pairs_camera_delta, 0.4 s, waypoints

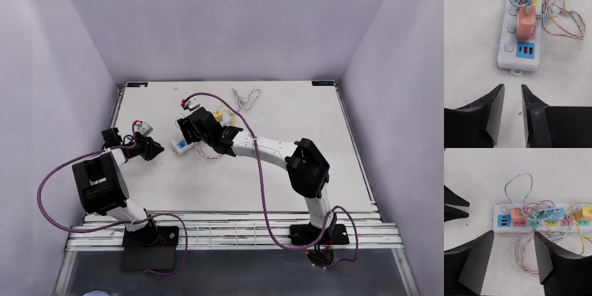R -117 -74 931, -54 -38 75, 79 -52 31, 54. L -259 -6 1016, 70 -33 63, 69 55 -47, 24. Camera 946, -2 -51 -86

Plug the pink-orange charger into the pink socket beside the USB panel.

R: position x=+48 y=+33 z=-59 rotation rx=-22.8 ry=+16.3 rz=-10.9 grip=+1 | L: position x=-26 y=-17 z=-81 rotation rx=+3.6 ry=+2.3 rz=+2.8 grip=+1
